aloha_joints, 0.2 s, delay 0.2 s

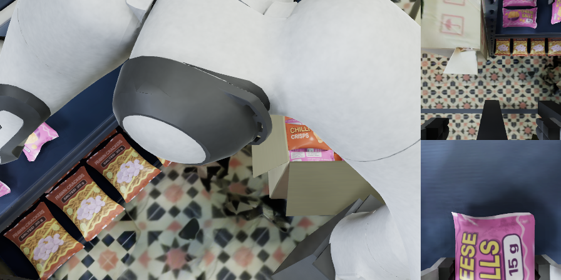R joints 21 52 2 -90 -3 145 70, 651 -1 580, 6 3 -100, -1 -100 -3, 65. L joints 1 -38 0 -159 0 120 45, 329 272 868, 0 1 -100, 0 -100 -1, 78. Camera 139 -9 1316, 26 -28 -93, -73 -69 0
[0.011, -0.668, -0.007, -2.770, 0.004, 2.099, 0.787, 1.00, 0.358, 0.904, 0.042, -1.563, -0.049, 2.531, 1.215, 0.84]

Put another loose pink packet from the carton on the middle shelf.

[0.011, -0.668, -0.007, -2.770, 0.004, 2.099, 0.787, 1.00, 0.374, 0.922, 0.027, -1.540, -0.092, 2.536, 1.238, 1.00]
